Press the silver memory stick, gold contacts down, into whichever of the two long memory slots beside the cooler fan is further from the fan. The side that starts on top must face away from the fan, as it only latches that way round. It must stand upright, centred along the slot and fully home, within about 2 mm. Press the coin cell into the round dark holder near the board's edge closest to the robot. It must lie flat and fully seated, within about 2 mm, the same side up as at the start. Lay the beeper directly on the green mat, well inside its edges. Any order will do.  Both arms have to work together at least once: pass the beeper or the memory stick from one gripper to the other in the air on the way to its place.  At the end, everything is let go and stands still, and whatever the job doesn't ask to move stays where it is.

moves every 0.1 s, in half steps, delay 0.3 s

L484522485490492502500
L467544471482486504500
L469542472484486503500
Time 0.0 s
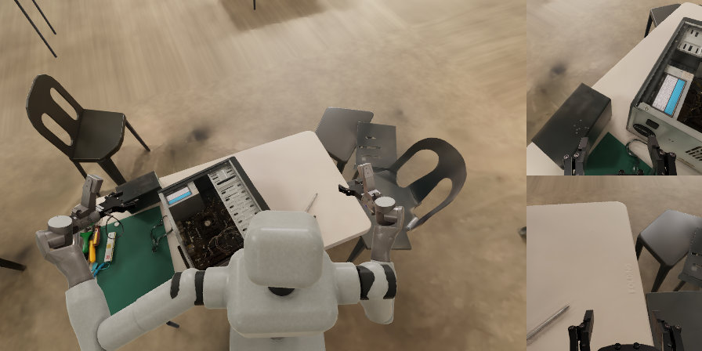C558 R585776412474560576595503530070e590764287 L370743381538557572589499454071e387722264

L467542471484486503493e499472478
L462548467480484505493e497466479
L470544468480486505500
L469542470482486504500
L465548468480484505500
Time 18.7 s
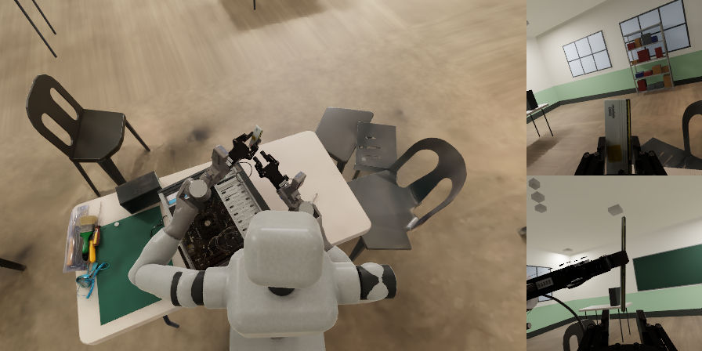C558 R491722413440452564567514573032e573767304 L490702419572482567569524432030e399745312

R481484526501500497493
R482480528499500498495
R492488515
R492492511e508494523
R488492512e510492526
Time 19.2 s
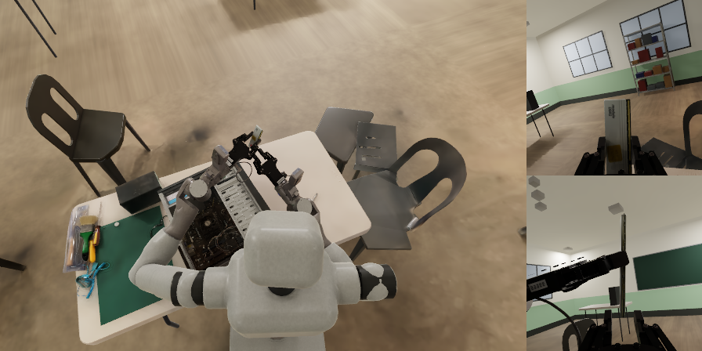C558 R489720416439453564567513573026e572767307 L490702419572482567570525432030e399745312

R487490510
R491492509
R493494510
R493494508
R493494508e507494521
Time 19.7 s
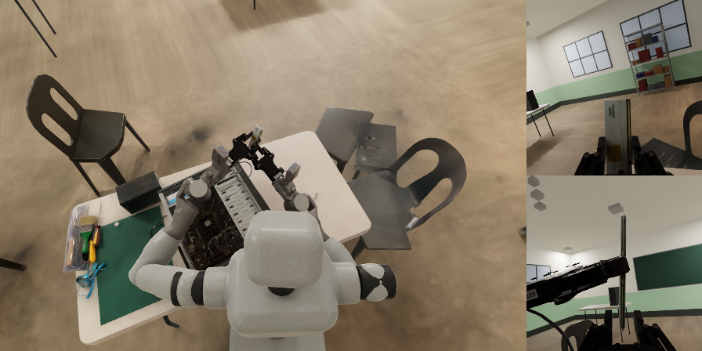C558 R486717419439453564567513573025e572766313 L490702419572482567570525433030e399745312

R493494508e510492522
R494496505
R497498504502500499475
R501500502500500500475
R500500500500500500488
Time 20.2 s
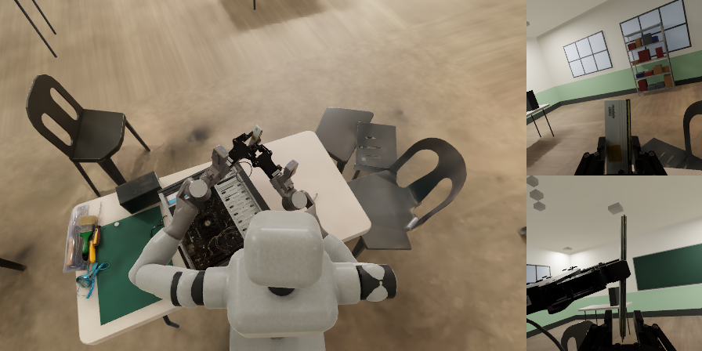C558 R484716421439453564567513573025e572765316 L490702419572482567570525433030e399745312

R503500501500502500495
R503500501500502500495
R503500501500500500495
hold
hold
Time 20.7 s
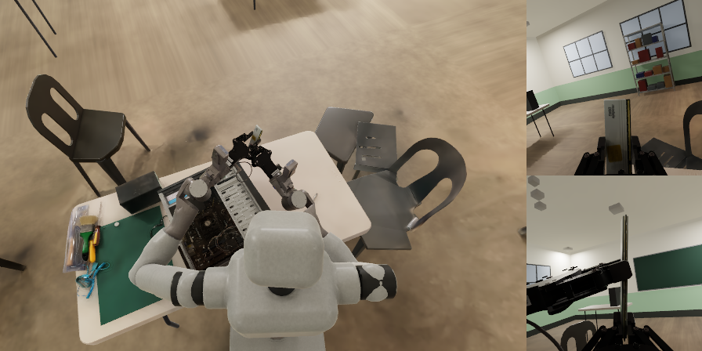C558 R484716421439453564567513573006e572765316 L490702419572482567570525433030e399745312

hold
hold
L500500500500500500514
L500500500500500500513
L500500500500500500510
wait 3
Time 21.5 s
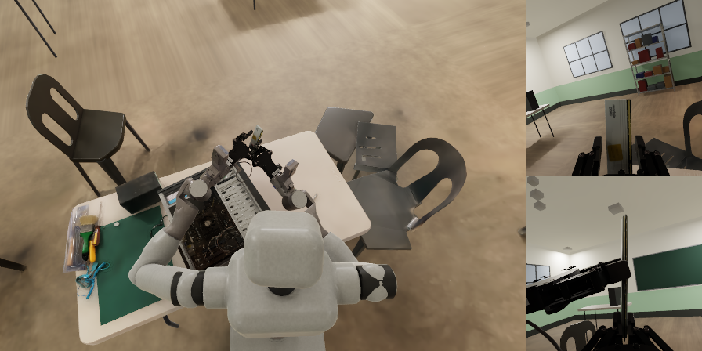C558 R485716421439453564567513573006e572765316 L490702419572482567570525433041e399745311

hold
L478506481
L457510460
L467512467
R504502489492488506495 L494512487507508515500
R509504481486476513495 L509510496516516526500
R517506479484474514495e532498494 L506508504520516528500
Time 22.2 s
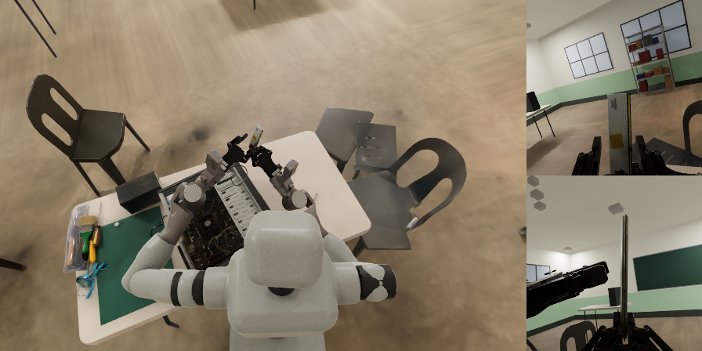C558 R484716421439453564567513573006e573765316 L484702414571481567570525433042e395742307

R517510479482474513495e532498492 L506508504519518526500
R514508478484474512495 L508508503522518527500
R515508480484474514495 L507508506522516527500
R517508479484472514495 L509508505519516526496
R517508479482474513495 L508506503519516526500
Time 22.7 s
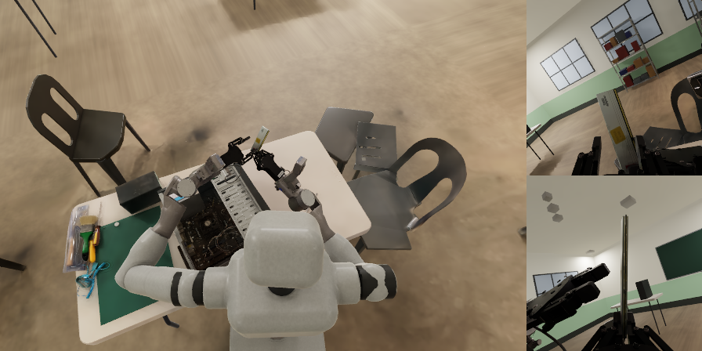C558 R487717415431453555544532584006e578764315 L487704412585490552549552430042e392737310

R516510482482474513495 L510504502522516527495
R514508478484472514495 L510504502522518527500e514492540
R516510482484474512495 L510504502521518526500e518494543
R516510482482474513495 L509502505521516526500
R515510480482474513495 L511504504521516526500
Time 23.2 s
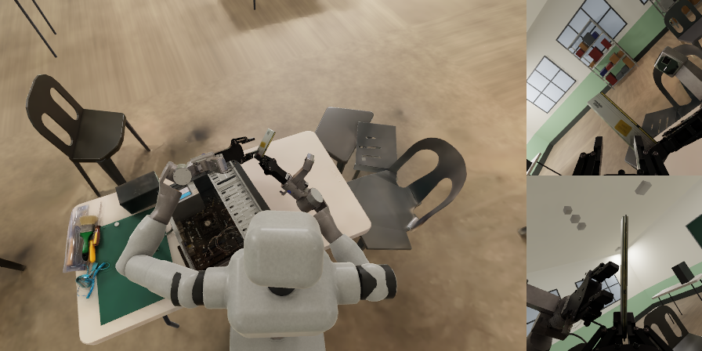C558 R490718410425451544518548586006e582764313 L490707412592503538524573436037e393733318

R516510482484474512495 L511504504521518526500
R516510482484474514495 L512504501521518526500
R516510482483474515495e498502496 L510502502521516526500
R515510480482472513495 L512504501522518527494
R516508482482474513495 L512504503522518527494
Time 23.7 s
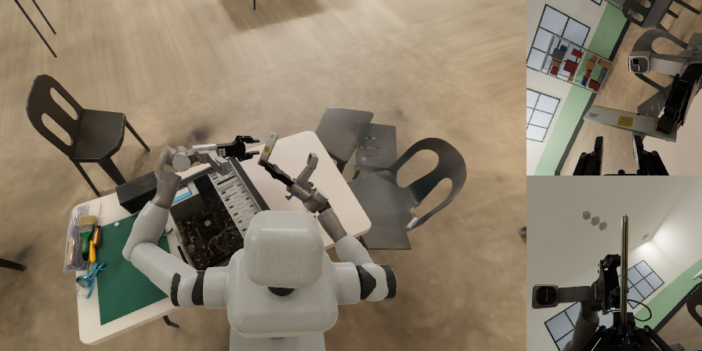C558 R493720404422447532490562578006e585763313 L492708412595520525495587450037e397730328

R516508482484474512495 L512504503521518526495
R515508480484472514495 L510504502519518526500e504450533
R513508481483472515495 L510504502520516528500e500442529
R510510480482474513495 L507506501522516529500
R512508479484474512495 L508508503522518527500
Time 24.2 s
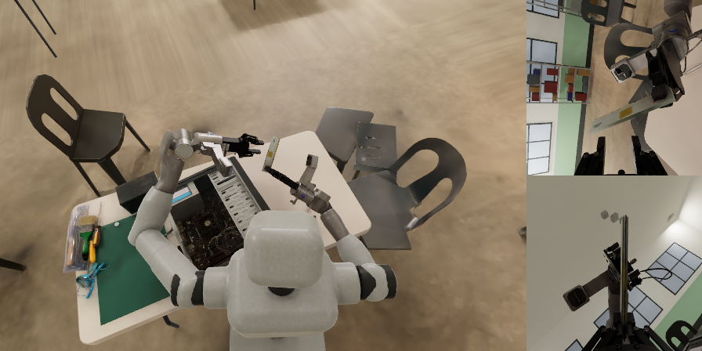C558 R498721397423439519459570559006e586763313 L495710412590541515464589473031e402722339

R512510479484472512495 L512506501519518526500
R511508482484474512495 L510504502518516525495e507444521
R508508485487478510495e493502499 L509502500516514521495e500442513
R507506488491484509495 L502506504514508520500
R505502496494492505495 L501504502508504512500
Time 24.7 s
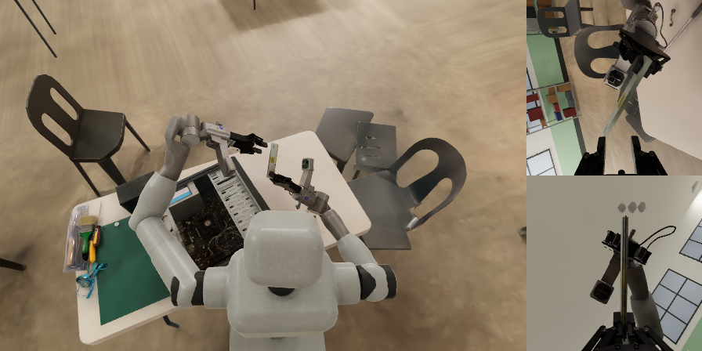C558 R501723392428432511438571535006e587762314 L498712412580559511441581498029e405712345

R504502494495492503495 L504502498506506508500
R505504491494488505495 L503504501507508510500e496460502
R507506490492488506495 L505504502508508512500e496452502
R505504491492488506495 L497508504509506515500
R504504489494490505495 L499504503508504512500
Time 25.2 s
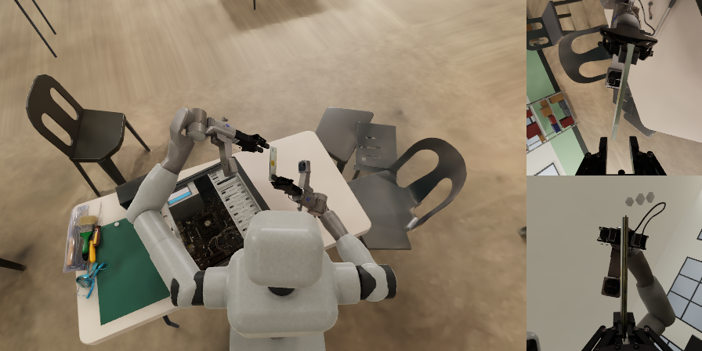C558 R502723390430429507432569524006e586763314 L498712412574566511433574508026e405704348

R500504496496494502495 L502502499504502505500
Le496484497
Le496484497
L495504503
L498504501
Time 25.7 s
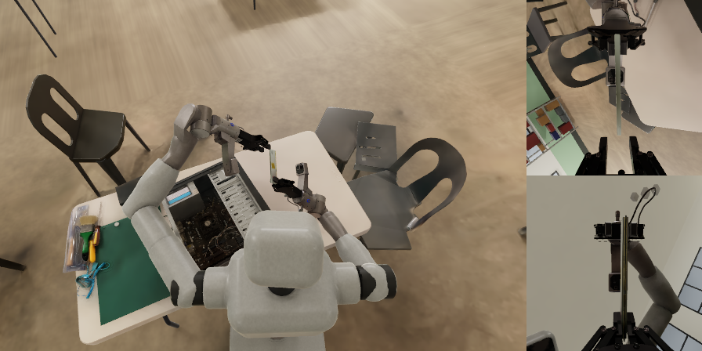C558 R503724388433426506428567515006e586763314 L499713413570571512428568515026e406698348

hold
hold
hold
hold
hold
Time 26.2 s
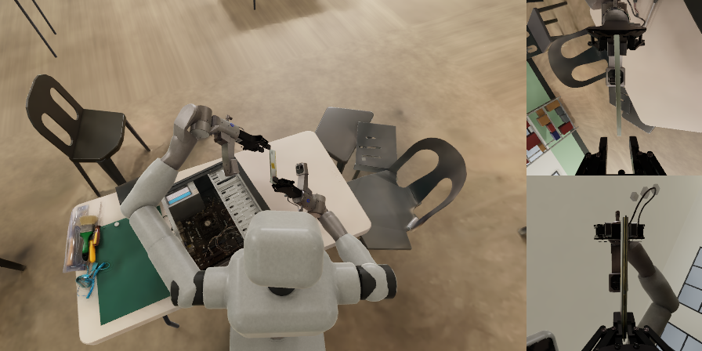C558 R503724388433426505428567515006e586763314 L499713413569571512428568515026e405697348

L510512502
L518520505
L523522502
L519518502e506488504
L514514502e503484501
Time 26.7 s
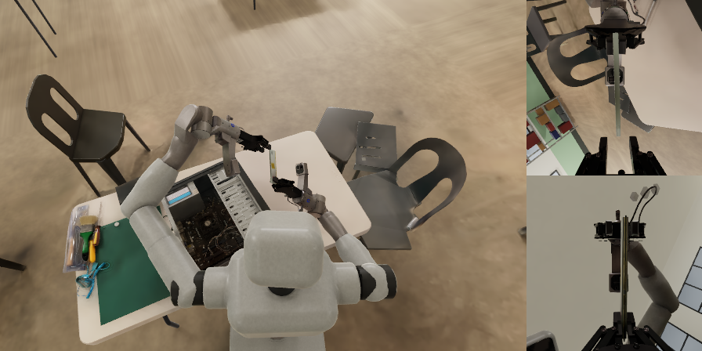C558 R503724388433426505428567515006e586763314 L500715414569571513428567515026e405696348

L502510504
L504508503
L506508504
L509510500
L511510499
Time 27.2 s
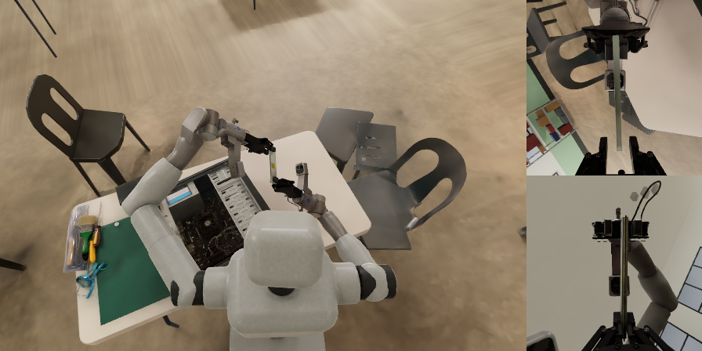C558 R503724388433426505428567515006e586763314 L503718414569571512428568515026e407696349

L511510499e506494504
L508506498e504490503
L503502501499500503474
L501500502501500502474
L504500498500500500486
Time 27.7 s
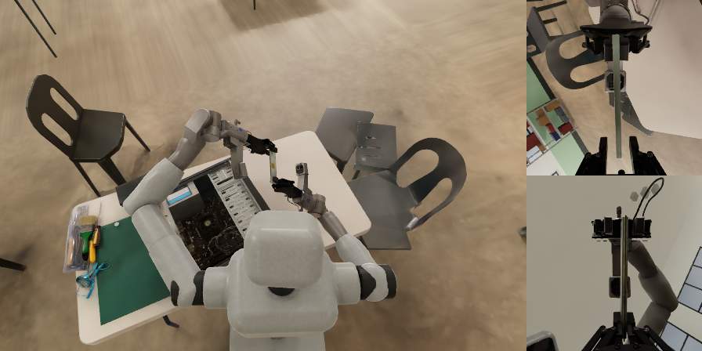C558 R503724388433426505428567515006e586762314 L505721414569571512428568515026e407696349

L502500499500500500495
L501500497500502500495
L501500497500502500495
hold
hold
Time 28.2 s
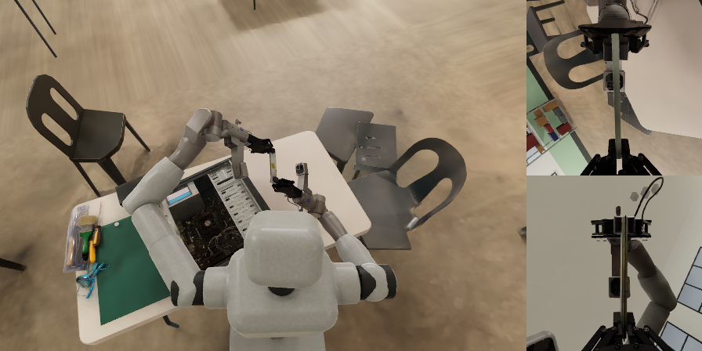C558 R503724388433426505428567514006e586763314 L505721415569572513427567515006e407695349

hold
hold
R500500500500502500517
R500500500500502500517
R502500499500500500514
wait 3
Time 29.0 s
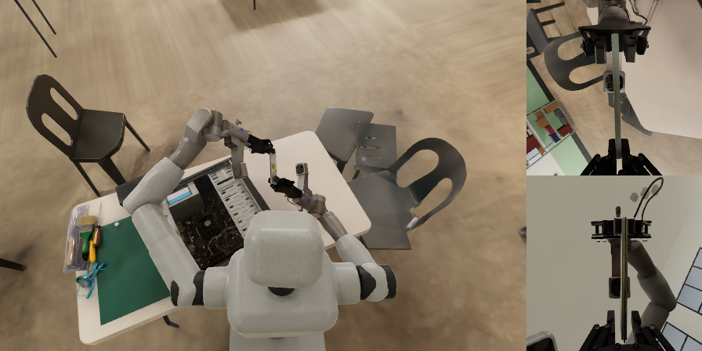C558 R503724388433426506428567515021e586763314 L505721414569572512428567516006e407695349

hold
R513514499 L486486498
R523526498 L471472496
R523528502501512488500 L461488503498496505495
R520520506504526480500 L460514505497494512495
R527516505509528476500 L460528505496494515495
R528524503508526474500 L460526503498494514495
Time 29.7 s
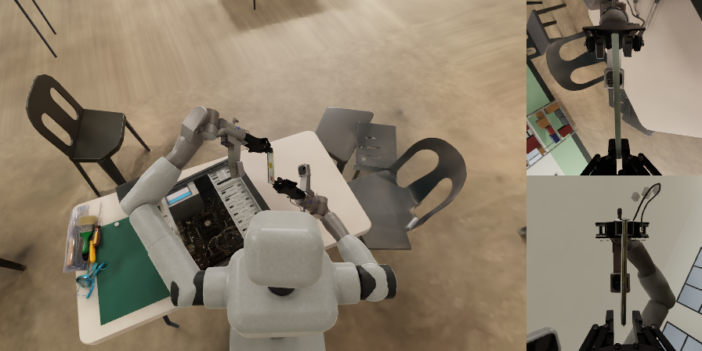C558 R506727388432427506429568517022e588762313 L502718413569572511427567515006e406694348

R528528503510524473500 L460526503498494514495
R527532501509524472500 L461526503496496515495e491472491
R529534502509524472500 L462526504495496513495e493466490
R530536499509522472500 L457524507498494514495
R529538500508522470500 L458524504498494514495
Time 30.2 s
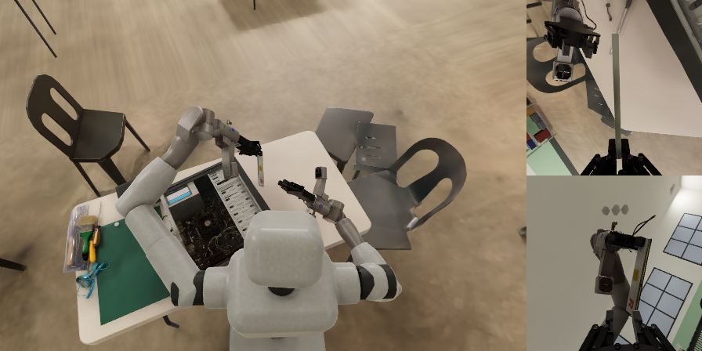C558 R513733390419445521455581539022e599760302 L492725413557581511418557509006e404691346

R530540499510520469500 L461526503496494515495
R530542499511520471500 L461526503496494515495
R531544501511522471500 L461524503498494514495e498468490
R530544497508520470500 L461524501497494512495e497464488
R530544497508520470500 L456524501496494515495
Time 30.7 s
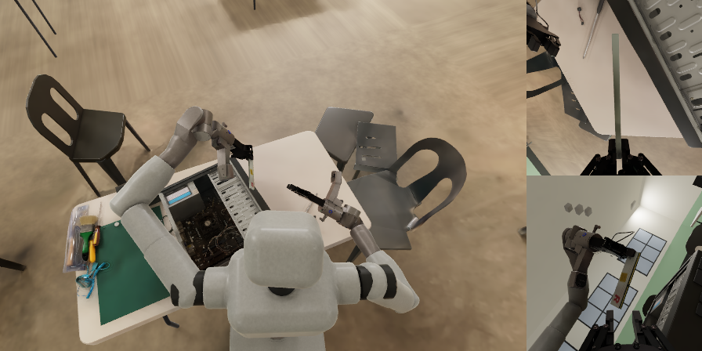C558 R520742390413463532483584551022e607755294 L483731414547588511412547504006e403686345

R531546496511520471500e514484458 L459524497496496515495
R531548496511520471500e509486458 L462522498498496514495
R531546496509522472500 L463522495498494514495e500470491
R531546495508520470500 L462522494496494515495e502464490
R530548493508520470500 L458520491498492514495
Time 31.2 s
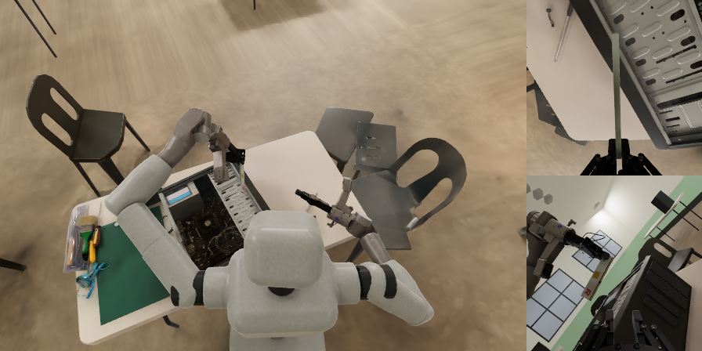C558 R528753390413483547517578560022e613750284 L474738414535593510406535499006e402681343

R530546493509522472500 L462522489498490510495
R527548492509522472500 L459522488499488507495
R529548491509520472500 L457522489500486504495e479484474
R528548489507520472506 L458522486502486504495e479482470
R528548489507522472506e484496457 L455520484501484506495
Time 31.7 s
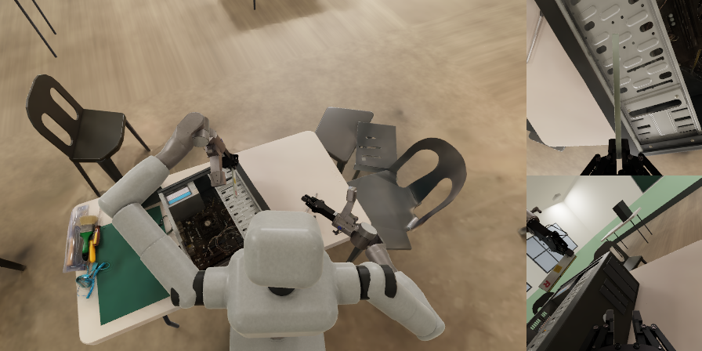C558 R536765390422501563549563560022e615746275 L465743411525596509404526491006e401677340

R525546486507524472508e477498456 L459518479500484504495
R525544486508524474505 L459518479501486502495
R523544483506522475500 L459520479502486504495
R522546481503524474500 L461518478500486504495e479496468
R519544478502526475500 L462518476499486503495e480494467
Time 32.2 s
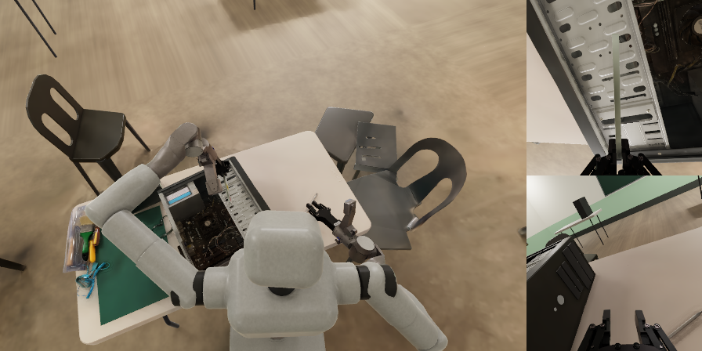C558 R545778388441515579577539550031e611744264 L454749406520597512405523477006e394676333

R516542477502526475500 L461516478501484502495
R511536473498526477500 L460518477502486504495
R508532470494526478500 L462518476500486504495
R503524468492524482500 L466516478499486503495
R497518470489520485500 L470512483501488502495
